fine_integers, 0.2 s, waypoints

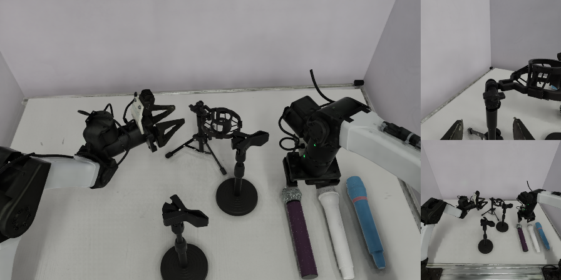R 319 -231 139, 8 3 -100, -1 100 2, 62. L 497 61 193, 46 -89 5, -89 -46 -1, 49. Camera -125 -1 861, 63 -2 -78, -5 -100 0
31900,-23096,13897,-197,30573,380,6213,49700,6105,19284,15055,-9243,15936,4929

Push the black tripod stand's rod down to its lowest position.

30685,-23981,14005,-36,30991,-18,6334,49934,5590,17514,15208,-9379,15513,5014
